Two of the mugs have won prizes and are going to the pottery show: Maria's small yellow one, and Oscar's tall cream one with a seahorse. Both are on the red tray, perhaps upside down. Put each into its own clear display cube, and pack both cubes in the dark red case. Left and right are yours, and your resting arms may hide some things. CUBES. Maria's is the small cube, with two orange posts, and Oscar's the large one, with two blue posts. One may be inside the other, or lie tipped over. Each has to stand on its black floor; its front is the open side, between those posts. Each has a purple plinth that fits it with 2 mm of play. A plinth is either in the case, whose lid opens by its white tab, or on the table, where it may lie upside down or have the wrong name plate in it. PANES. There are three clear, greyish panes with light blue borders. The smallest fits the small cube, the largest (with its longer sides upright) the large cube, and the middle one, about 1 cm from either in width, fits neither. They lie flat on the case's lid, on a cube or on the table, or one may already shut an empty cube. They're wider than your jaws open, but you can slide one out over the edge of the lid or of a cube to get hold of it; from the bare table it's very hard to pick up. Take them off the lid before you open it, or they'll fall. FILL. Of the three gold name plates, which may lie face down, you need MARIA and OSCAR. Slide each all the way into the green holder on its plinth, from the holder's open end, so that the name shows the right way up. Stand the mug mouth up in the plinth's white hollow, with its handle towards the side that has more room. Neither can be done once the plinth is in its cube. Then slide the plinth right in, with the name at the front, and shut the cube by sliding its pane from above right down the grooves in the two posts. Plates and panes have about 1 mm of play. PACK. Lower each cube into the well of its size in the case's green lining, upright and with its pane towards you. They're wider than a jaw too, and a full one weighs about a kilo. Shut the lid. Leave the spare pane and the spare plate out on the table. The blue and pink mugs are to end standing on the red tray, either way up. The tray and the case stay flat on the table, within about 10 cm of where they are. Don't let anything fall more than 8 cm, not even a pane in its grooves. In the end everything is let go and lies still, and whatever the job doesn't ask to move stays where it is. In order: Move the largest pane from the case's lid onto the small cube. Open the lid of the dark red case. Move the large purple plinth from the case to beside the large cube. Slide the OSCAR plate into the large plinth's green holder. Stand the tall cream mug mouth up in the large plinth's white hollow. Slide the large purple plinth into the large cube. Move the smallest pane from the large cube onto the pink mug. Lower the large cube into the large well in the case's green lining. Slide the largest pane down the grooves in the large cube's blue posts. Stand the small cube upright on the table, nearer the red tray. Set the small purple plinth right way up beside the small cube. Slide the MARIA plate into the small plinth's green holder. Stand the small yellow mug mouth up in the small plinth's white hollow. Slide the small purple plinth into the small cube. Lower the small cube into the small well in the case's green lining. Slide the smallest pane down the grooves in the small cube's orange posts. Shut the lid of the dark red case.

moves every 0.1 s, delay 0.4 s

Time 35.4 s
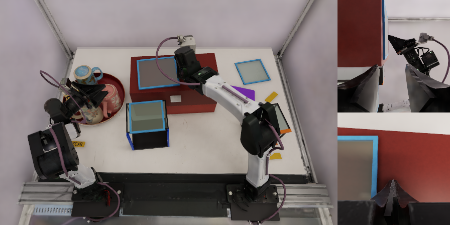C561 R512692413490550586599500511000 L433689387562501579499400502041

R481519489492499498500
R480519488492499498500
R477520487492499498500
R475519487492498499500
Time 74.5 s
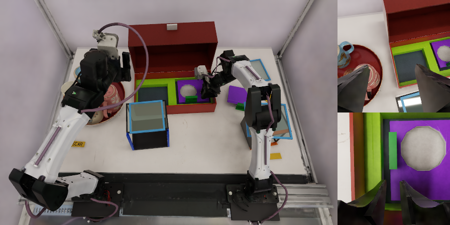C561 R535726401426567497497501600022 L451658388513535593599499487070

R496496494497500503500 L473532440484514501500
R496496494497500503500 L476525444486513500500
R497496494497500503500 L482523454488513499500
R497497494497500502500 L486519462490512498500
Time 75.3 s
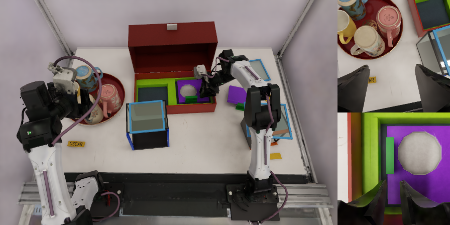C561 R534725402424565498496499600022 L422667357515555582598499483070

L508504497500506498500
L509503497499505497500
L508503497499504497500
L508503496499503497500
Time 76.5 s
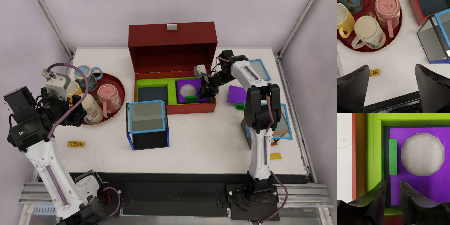C561 R534725401424565496497502600022 L419668352521557579597499474070

hold
hold
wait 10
R494505502502500500500
R488509504
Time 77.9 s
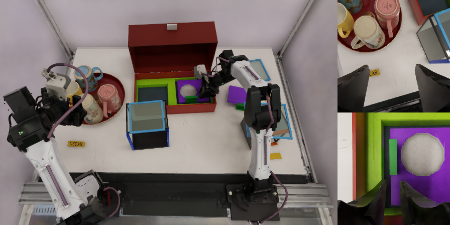C561 R534725401424565496497501600022 L419668352522557579597499474070

R484512504
R482512506
R483513505
R487513505
R490513506
R492512506
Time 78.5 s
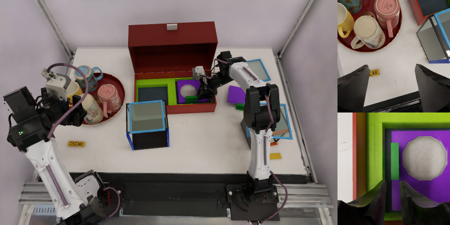C561 R530727400424564496496501600022 L419668352521557579597499474070

R492512504
R492513503
R492513502499500499500
R494510503
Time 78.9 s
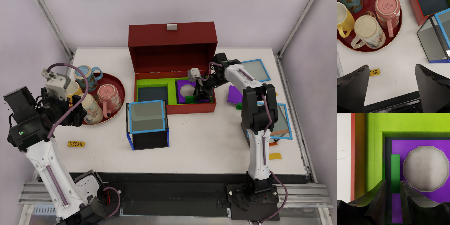C561 R527728400423564496496500600022 L418669352521558579597499475070

R497509504
R498509505
R498509505
R498509505
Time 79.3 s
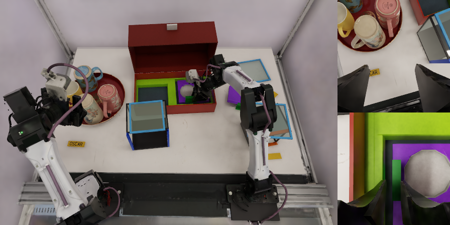C561 R525730399423564496495501600022 L418669352521558579597499475070

R498509505
R498509505
R499509504
R499508504
R500503503
R500498503
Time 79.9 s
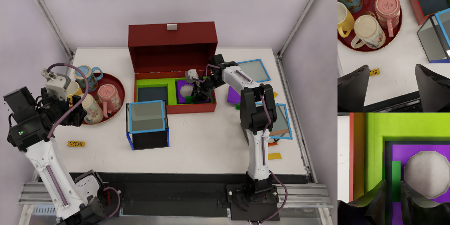C561 R524730399423564496496501600022 L418669352521558579597499475070

R499496503
R499496502
R500497500
hold
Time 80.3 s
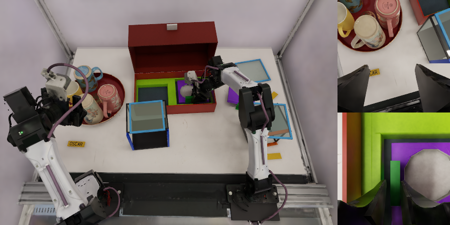C561 R524733400424565495496502600022 L418669352521558579597499475070

hold
hold
hold
hold
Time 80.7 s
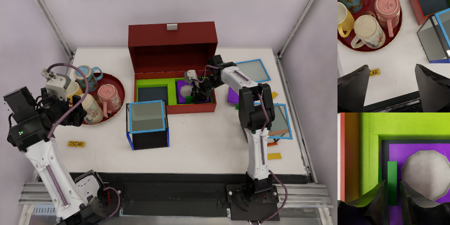C561 R524732400424565496496501600022 L418669352521558579597499475070

R500499499500500500477
R500499499500500500477
R500499499500500500486
R500499499500500500489
R500499499500500500489
R500499499500500500489
hold
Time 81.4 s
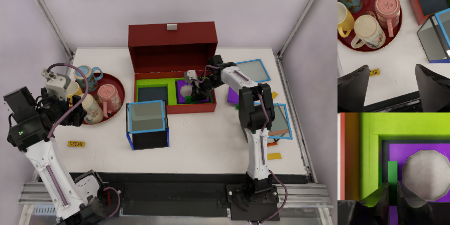C561 R524732400424565496496501600012 L418669352521558579597499475070

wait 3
R501478497
R502456495501500500490
R502438487503499500490
R501423482506498501490
R501421471507497501490
R501427461505496501490
R501430458504496500490
R501433457504497500490
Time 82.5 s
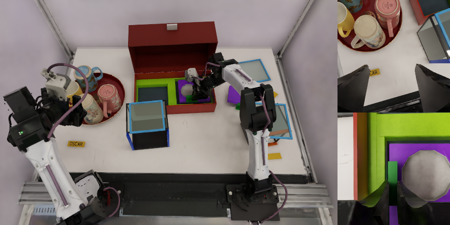C561 R525722397424565496496501600012 L418669352521558579597499475070

R500442453502497499490
R498447450
R493452448504499500490
R489458448506499501490
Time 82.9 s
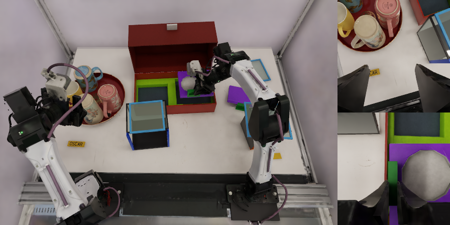C561 R525702388424564498494495600012 L418669352521558579597499475070

R485472443505500501490
R482483443504501500490
R479496445
R477502448501503500490
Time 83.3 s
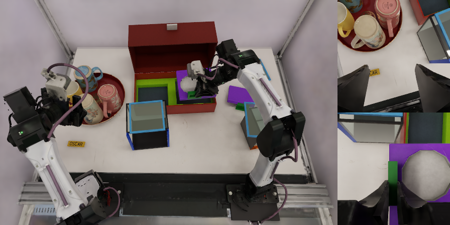C561 R522683371423564499490488599012 L418669352521558579597499475070

R476506450501505501490
R474506452501506501490
R472505452501507501490
R470502454502507502490
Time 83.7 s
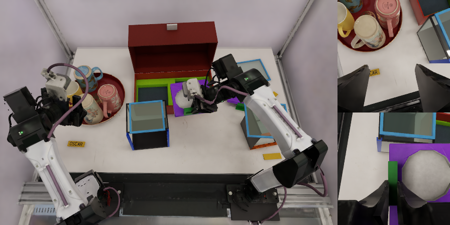C561 R518678350424565498486486598012 L418669352521558579597499475070

R467503455501508503490
R464505456501508504490
R456514460499509505490
R448523464498509506490
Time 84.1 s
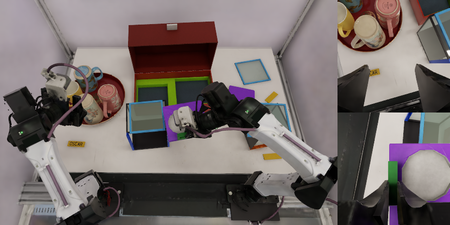C561 R511681328425566495482487598012 L418669352521558579597499475070

R444535476497509507490
R440543486496509508490
R440550502495509509490
R441551511494509510490
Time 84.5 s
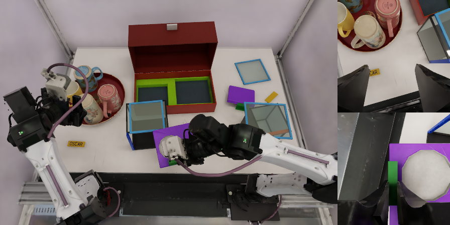C561 R504685307426567491479489597012 L418669352521558579597499475070

R442551516494508511490
R444550518495507512490
R452546519496505511490
R460541519497504510490
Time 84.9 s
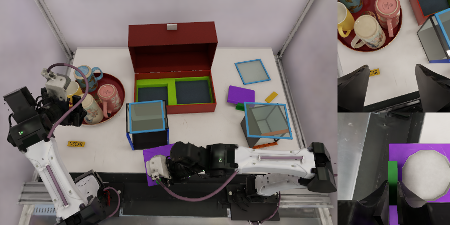C561 R493703298428568489482496598012 L418669352521558579597499475070

R472531518499503508490
R480524518501502506490
R486513514502501506490
R487505511502501506490
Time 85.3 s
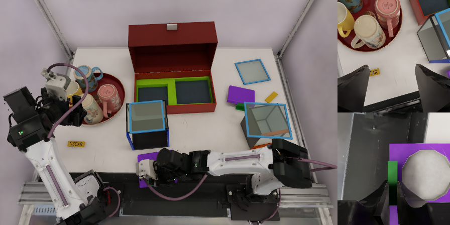C561 R482726302428569490488502599012 L418669352521558579597499475070

R489500509502500506490
R489499508501500505490
R491501507501500504490
R491501507501500504490
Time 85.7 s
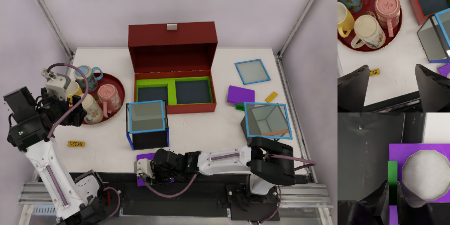C561 R480733304427568491490503599012 L418669352521558579597499475070

R492501506502500503490
R494500504501500503490
R496499502
R498498501
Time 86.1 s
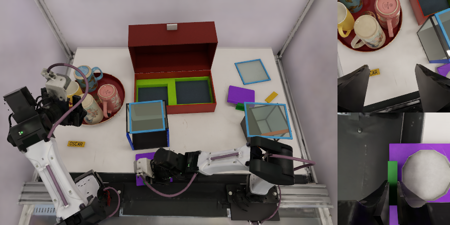C561 R479732305426566491490503599012 L418669352521558579597499475070

hold
R502502500
R502502500
R502502500
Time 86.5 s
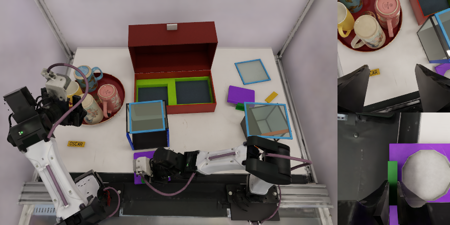C561 R477732306424564492491502600012 L418669352521558579597499475070

hold
hold
R501501503501501499490
R502502506502501499490
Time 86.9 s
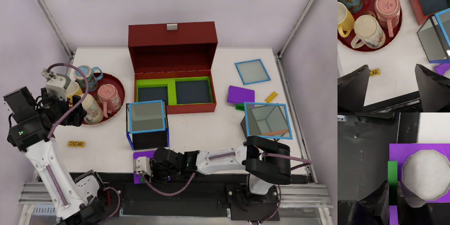C561 R477732306423564492490502600012 L418669352521558579597499475070

R499499507
R497497508502500501490
R496496508
R496495508
R496496507500500500490
R497497506500499499490
R496497506
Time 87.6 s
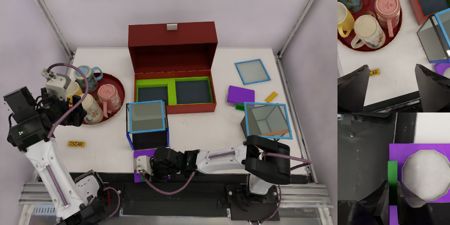C561 R477733308424564493491500600012 L418669352521558579597499475070

R495495507
R493493509
R492492511
R491492513
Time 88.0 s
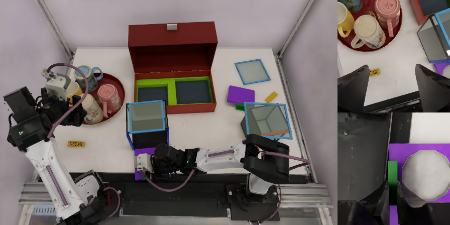C561 R478734310424565493491500600012 L418669352521558579597499475070

R492493515
R493494514502501501490
R495498512503501500490
R497500506
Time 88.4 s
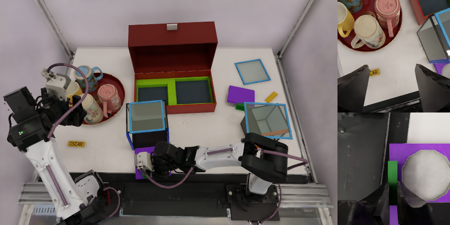C561 R478734312424565491490501599012 L418669352521558579597499475070

R497503505503501500490
R498503505503501500490
R498502504
R499502504
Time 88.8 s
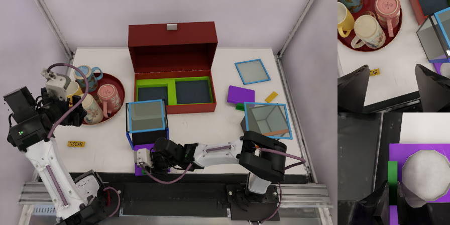C561 R477734315424565492490500599012 L418669352521558579597499475070

R499502503
R499502503
R499501503
R499501503
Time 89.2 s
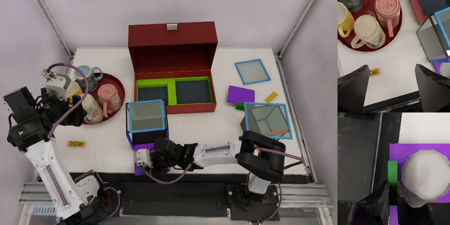C561 R477734315424564493489499599012 L418669352521558579597499475070

hold
hold
R500500501500501500517
R500501501500501500517
